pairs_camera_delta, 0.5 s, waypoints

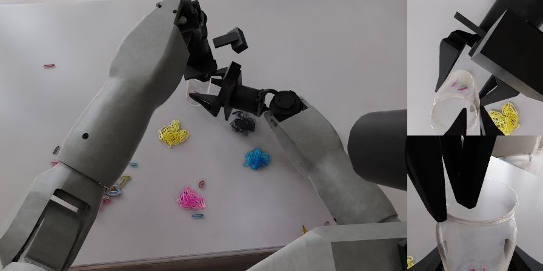R -12 -117 1011, -93 -28 24, 36 -85 39, 54. L 0 -131 938, 20 38 90, 23 88 -42, 12. Camera 938, 7 -39 -92

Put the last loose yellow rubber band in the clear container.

R: position x=+0 y=+0 z=+0 rotation rx=+0.0 ry=+0.0 rz=+0.1 grip=-4 | L: position x=-85 y=+29 z=-32 rotation rx=+1.2 ry=-7.3 rz=-0.3 grip=+5
